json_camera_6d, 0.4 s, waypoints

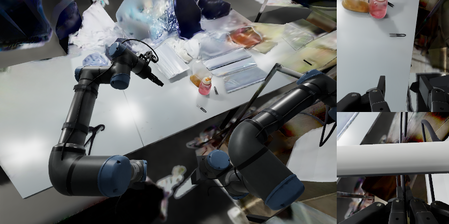R 792 -44 721, 34 12 93, 77 53 -35, 5. L -53 -174 862, 56 29 78, 56 56 -61, 48. Camera 1086, -1 -52 -85
{"right": {"position": [0.792, -0.044, 0.721], "rotation": [0.534, -0.841, -0.086, 0.774, 0.527, -0.350], "gripper": 0.005}, "left": {"position": [-0.053, -0.174, 0.862], "rotation": [0.612, -0.777, -0.148, 0.564, 0.559, -0.608], "gripper": 0.048}}

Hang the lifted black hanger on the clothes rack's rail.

{"right": {"position": [0.784, -0.047, 0.697], "rotation": [0.506, -0.847, -0.164, 0.774, 0.529, -0.349], "gripper": 0.000}, "left": {"position": [-0.053, -0.174, 0.862], "rotation": [0.610, -0.778, -0.150, 0.564, 0.559, -0.609], "gripper": 0.048}}
